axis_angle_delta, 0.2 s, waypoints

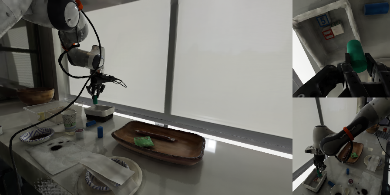R 677 336 184, 8 25 -97, -98 18 -3, 29. Camera 1 -468 407, 85 49 -21, 50 -86 3

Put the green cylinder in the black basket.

position: 3.9 3.9 -2.6; rotation: 0.14 -0.06 0.99 4.5; gripper: 0.0
